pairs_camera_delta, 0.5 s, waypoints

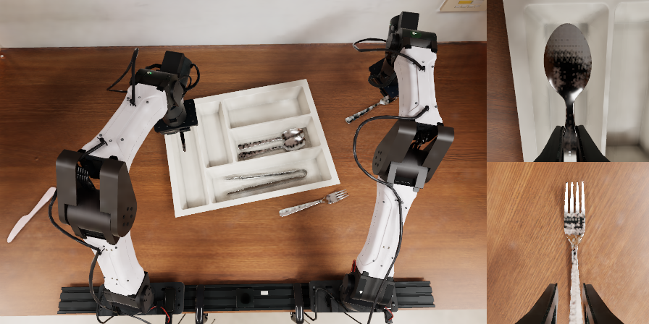R 391 -200 913, 24 17 95, 47 84 -27, 18. L -163 -91 860, -3 20 98, 98 -18 6, 10. Camera 882, 0 -35 -94

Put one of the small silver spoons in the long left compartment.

R: position x=+2 y=+12 z=+28 rotation rx=+0.4 ry=+0.1 rz=+0.0 grip=+14 | L: position x=+2 y=+11 z=+35 rotation rx=+0.1 ry=-0.1 rz=-0.5 grip=-10
